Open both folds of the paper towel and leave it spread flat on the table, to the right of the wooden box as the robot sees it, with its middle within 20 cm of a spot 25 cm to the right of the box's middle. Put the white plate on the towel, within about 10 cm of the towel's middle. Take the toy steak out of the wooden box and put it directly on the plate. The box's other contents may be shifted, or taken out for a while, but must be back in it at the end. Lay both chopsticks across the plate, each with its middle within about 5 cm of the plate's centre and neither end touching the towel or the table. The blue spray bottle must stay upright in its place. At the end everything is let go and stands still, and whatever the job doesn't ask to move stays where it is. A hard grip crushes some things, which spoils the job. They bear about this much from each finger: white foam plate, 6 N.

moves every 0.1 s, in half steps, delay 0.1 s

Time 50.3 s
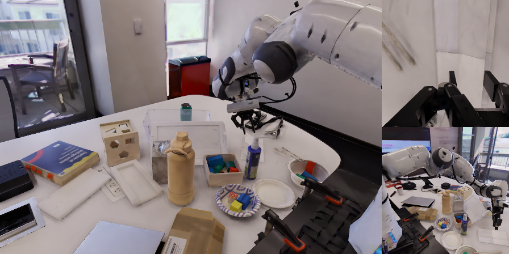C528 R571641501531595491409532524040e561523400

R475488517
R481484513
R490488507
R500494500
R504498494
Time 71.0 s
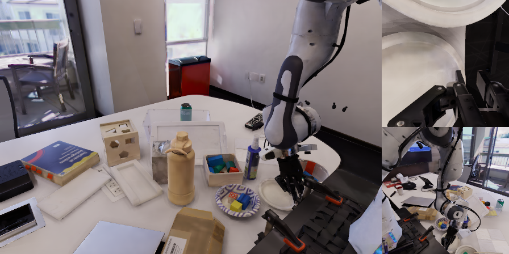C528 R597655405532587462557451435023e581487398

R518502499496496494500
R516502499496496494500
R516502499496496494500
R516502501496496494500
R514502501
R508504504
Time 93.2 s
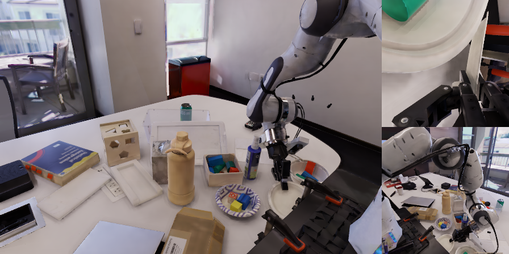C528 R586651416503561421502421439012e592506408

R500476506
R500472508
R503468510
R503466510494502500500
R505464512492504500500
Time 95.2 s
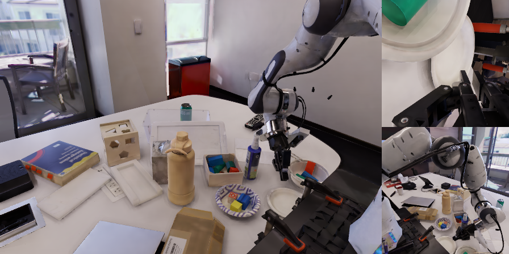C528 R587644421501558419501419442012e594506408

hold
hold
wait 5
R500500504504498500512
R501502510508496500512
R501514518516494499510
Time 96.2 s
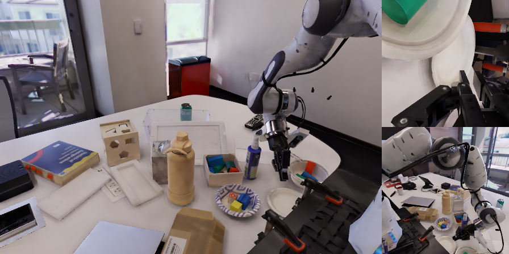C528 R586644421501558419501419442018e594506408

R501524526522492499500
R505536526522490499500
R507546518520490499500
R508550506514490497500
R510552497510492497500
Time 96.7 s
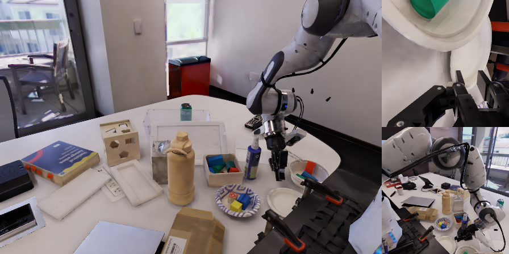C528 R585648426501565424503424435024e593506408

R511546489506492498500
R511540487504492496500
R511528485504494496500
R511520485506494496500
R511514483506494498500
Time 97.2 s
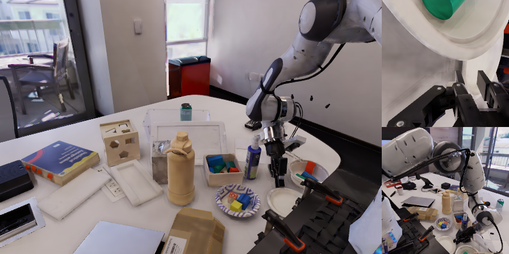C528 R585654424502566425504425434024e593509409

R511510479506494498500
R511506479504494498500
R511504479504494496500
R509500483506494498500
R509500487506494498500
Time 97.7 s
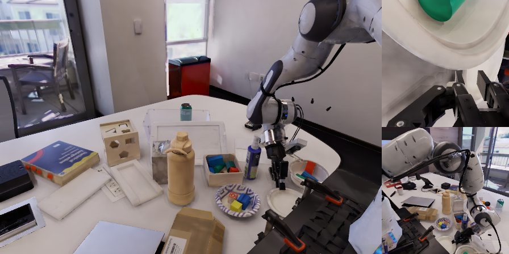C528 R586656421502566425504425434024e593510409

R509498489506494498500
R510496491506494498500
R510496493506494498500
R510496493506494498500
R510496493506494498500
R508496494506496498500
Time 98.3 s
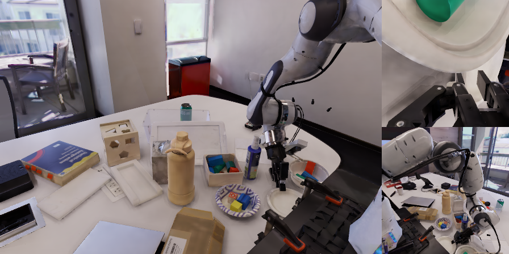C528 R586656420503567425504425434024e593509409

R506496496
R504496496
R504496500
R502498502
R502500504
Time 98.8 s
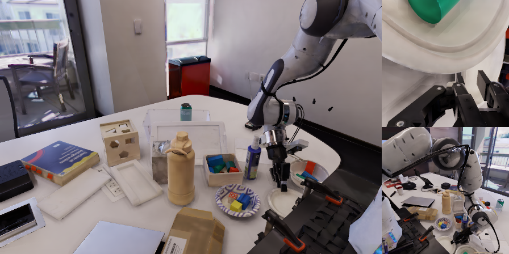C528 R587656419504568427505427432024e592507408

hold
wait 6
R500502504
R500502508
R505502512498498498500
R507502516498496498500
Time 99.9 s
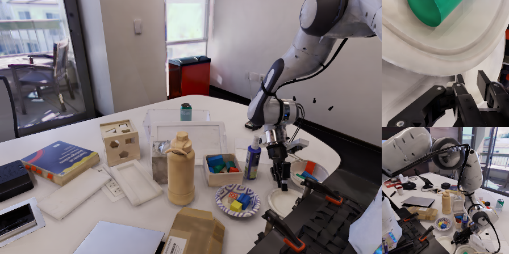C528 R587656420505568427505427432024e592506408

R515502511498492498500
R523504509496488500500
R524504499496488500500
R522506493496488500500
R515506487496492502500
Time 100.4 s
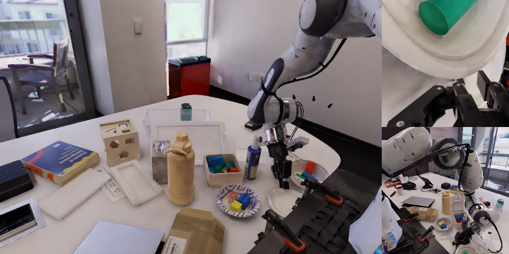C528 R590655422508569428506428431024e592506408

R509504481496494502500
R505504478496496502500
R505504476
R503502478
R503502482
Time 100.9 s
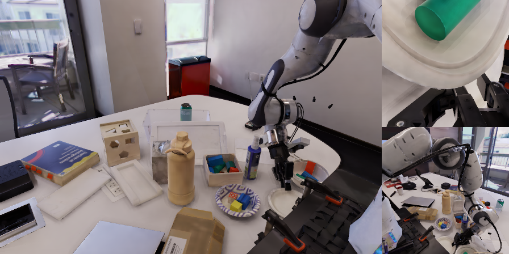C528 R591656420509568427507427432024e592507408

R501502486
R499500490
R496500492500500502500
R492498494498502502500
R488498495498506502500
R484496495498510502500
R480496495498512502500
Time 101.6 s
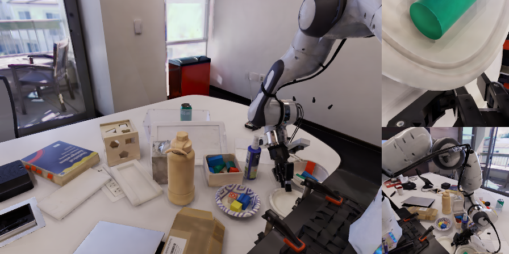C528 R590656419509568427507426433024e591507408

R478496495496514502500
R480496497496512500500
R482494497496512500500
R484494497496510500500
R486494497496508502500
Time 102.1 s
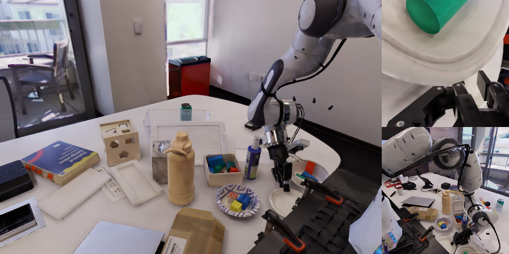C528 R589656419507568427505426433024e591507408

R486494497496508502500
R488494497496508502500
R490496499496506502500
R494498500
hold
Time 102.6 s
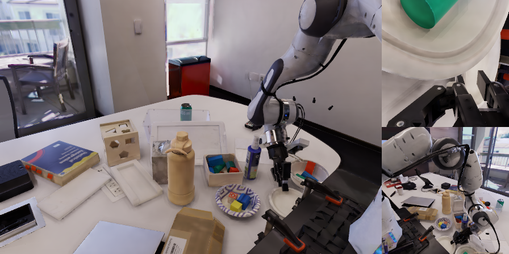C528 R587655419504567426504425433024e592507408

hold
R500504498
R500504498
R498504498
R498504500
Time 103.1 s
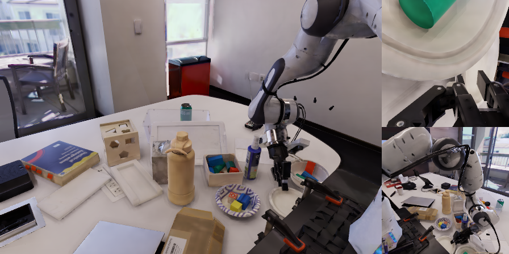C528 R587654419503566425503425434024e593507408

R500504500
hold
hold
hold
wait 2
R502500500502500498488
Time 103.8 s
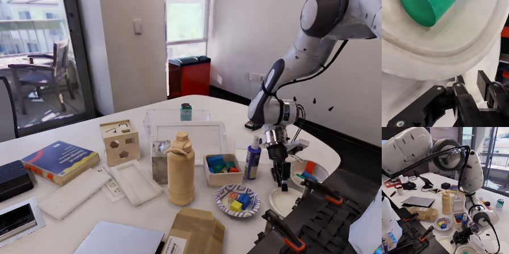C528 R587655419503566425504425434024e593507408

R502500500502500498488
R502500500502500498491
hold
hold
hold
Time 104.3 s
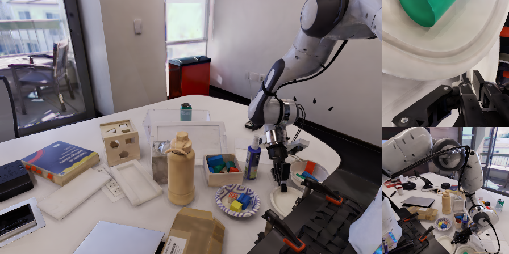C528 R587655419503566425503425434012e593507408

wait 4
R500498496
R500496496498500500500
R502494494496498500500
R502492494494498500500
R502488492492498500500
R503486490488498501500
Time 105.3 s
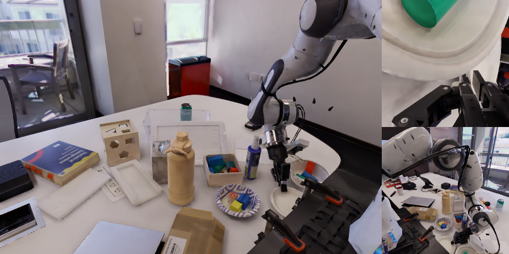C528 R587655419504566425503425434012e592507408

R503484490488498501500
R504486492488498501500
R504486496490498501500
R504488498492498500500
R504488498494498500500
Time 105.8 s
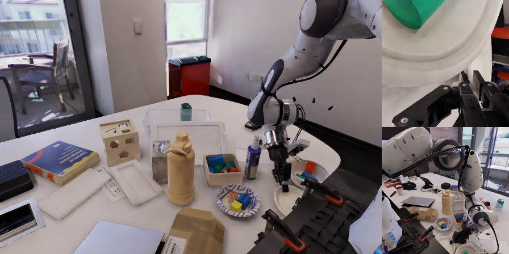C528 R587654416504563423503423437012e592507408

R504488498494498500500
R504486498494498500500
R504484496494498500500
R504484496
R504484496
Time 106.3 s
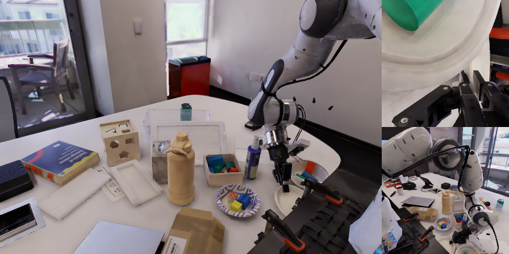C528 R587653416504563422502422437012e592507408

R504484496
R502484496
R502486496
R502486496
R502488498
R502490500
R502496500
hold
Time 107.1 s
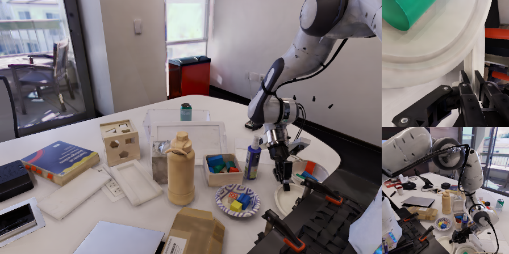C528 R587651415504561421502421439012e592507408

hold
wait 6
R500504502
R500504502
R500506504
R498506506502500502500
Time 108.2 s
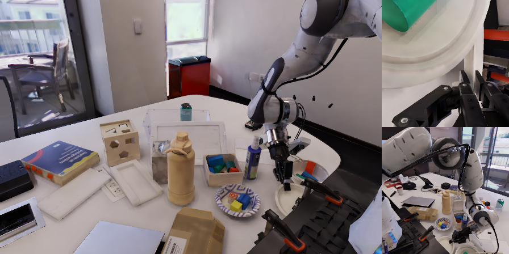C528 R588651415505561421503421439012e592507408

R498508508
R499508510
R497510514504500500500
R497510514506500500500
R497512516506500500500
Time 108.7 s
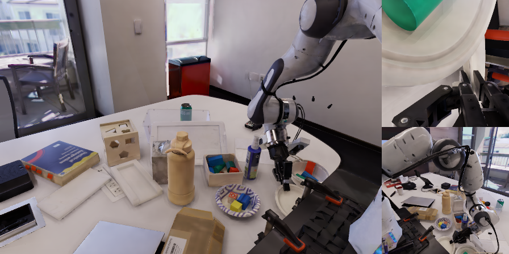C528 R588652416505561421504421439012e592507408

R497514516508500500500
R495516518508500502500
R495518520510500501500
R495520522510500501500
R495520524510500499500
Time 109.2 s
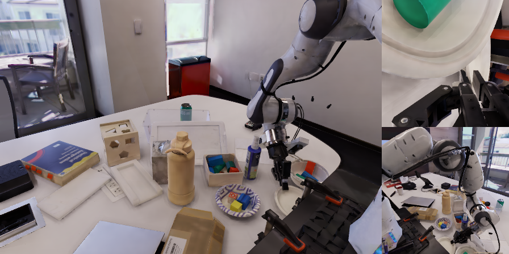C528 R587653418505563422504422437012e592508408

R495520524510500499500
R496520528510500499500
R496520528510500499500
R494516532510500499500
R494512536510500499500
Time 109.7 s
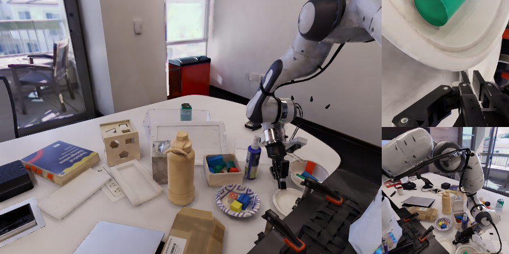C528 R587655422505565425504424435012e592509409

R492502539512500499500
R492492539512500499500
R494474532520498501500
R495460524526498501500
R499442510540496502500
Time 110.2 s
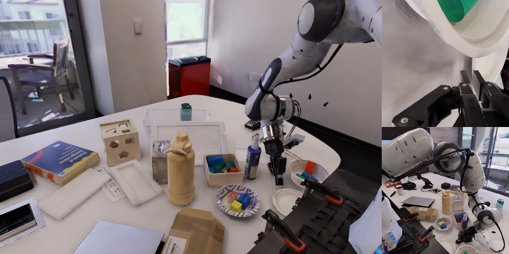C528 R586655428505569428505428431012e592508408

R502428492548492503500
R504424470556488507500
R503424452561484509500
R502440432561478509500
R499454418557472511500
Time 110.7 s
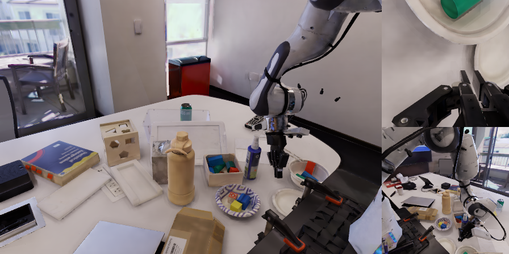C528 R585649431506588453513452413012e591491402

R497472408549466511500
R495486404543464512500
R497496412533466510500
R500500422527468509500
R503496444520474505500
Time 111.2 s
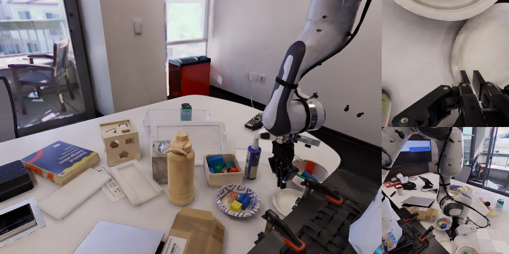C528 R584650417507597478535477409012e589480395

R504494464516480503500
R505492482512488501500
R506490494510494501500
R506490500508498502500
R508488502506500502500
